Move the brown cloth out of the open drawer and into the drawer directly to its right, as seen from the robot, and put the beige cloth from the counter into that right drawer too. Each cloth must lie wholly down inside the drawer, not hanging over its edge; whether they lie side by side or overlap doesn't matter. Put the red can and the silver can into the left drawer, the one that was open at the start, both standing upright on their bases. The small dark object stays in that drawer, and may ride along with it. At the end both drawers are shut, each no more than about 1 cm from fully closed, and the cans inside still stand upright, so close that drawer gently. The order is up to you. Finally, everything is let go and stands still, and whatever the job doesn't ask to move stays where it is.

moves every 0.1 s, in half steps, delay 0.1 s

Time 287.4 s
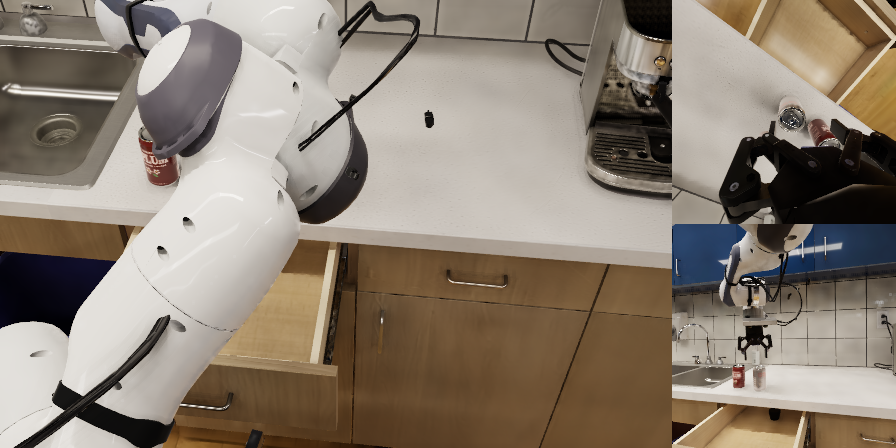C544 R447684492503600502413504451086e483597379

R499506511494502508500
R499504511495500507500
R499502511
R501500507
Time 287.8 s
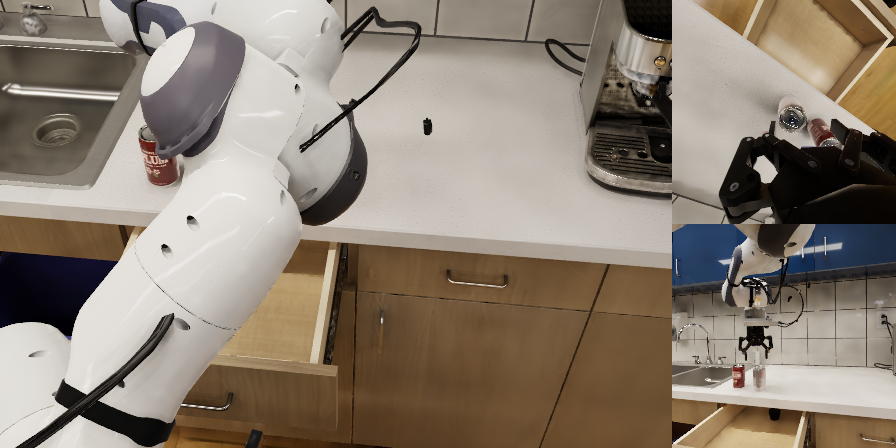C544 R447685493500600500412500452086e484598381

R500498503
hold
R501496499
R500496497
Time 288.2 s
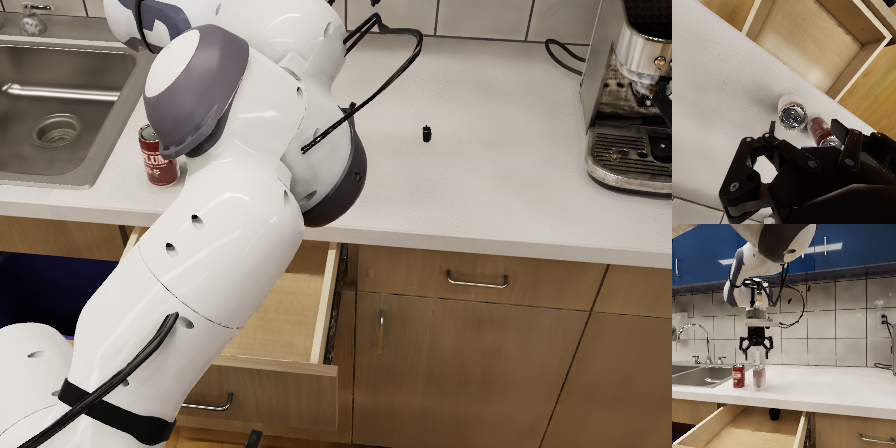C544 R446685494499600500413499451086e484599382

R500496497
R502498496
R503498497
R503498497
R503498497
R503498497
R503498497
R503498497
R502498496
hold
hold
hold
R500502497
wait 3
R510524505
R515548511
